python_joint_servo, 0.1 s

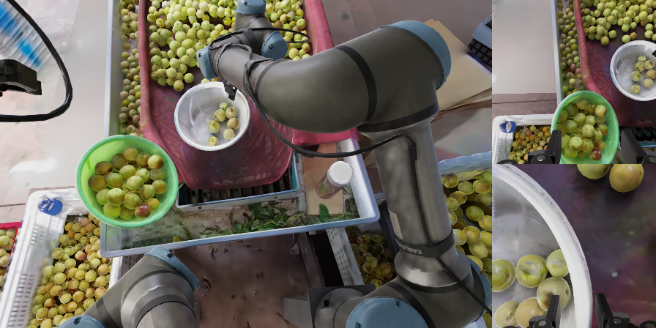R joints -67 -143 -71 -61 103 -30, 707 -20 84, -15 19 -97, 77 -59 -24, 35. L joints -47 -56 -111 -84 73 40, 380 310 553, 45 -2 -89, -2 -100 1, 56. Camera 79 -21 915, 40 -2 -92, -6 -100 0
right.servo_j([-1.164, -2.501, -1.240, -1.071, 1.805, -0.522])
right.gripper.move(0.035)
left.servo_j([-0.825, -0.975, -1.935, -1.472, 1.274, 0.703])
left.gripper.move(0.056)

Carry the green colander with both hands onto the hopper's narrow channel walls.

right.servo_j([-1.167, -2.492, -1.227, -1.092, 1.805, -0.526])
left.servo_j([-0.906, -1.043, -1.948, -1.417, 1.350, 0.717])
left.gripper.move(0.035)
